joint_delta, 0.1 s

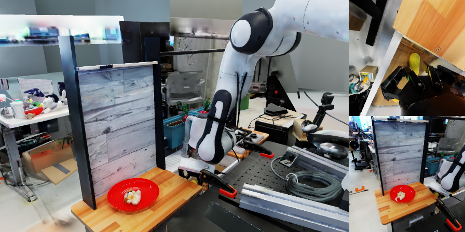R joints -16 77 3 -94 -23 180 66, 570 -95 34, 15 1 -99, 84 53 13, 48. Camera 34 590 635, 65 -70 -30, -73 -68 0

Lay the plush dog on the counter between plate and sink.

R507498495499500499503499
